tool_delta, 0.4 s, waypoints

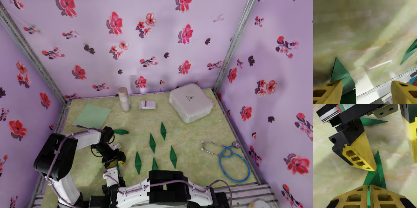R -215 862 232, -25 55 80, 96 1 30, 0. L -196 876 287, 51 78 -35, 86 -45 24, 51. Camera 902, 0 77 64, 100 0 0

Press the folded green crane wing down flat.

R487504510499500498501 L506504457506507485507
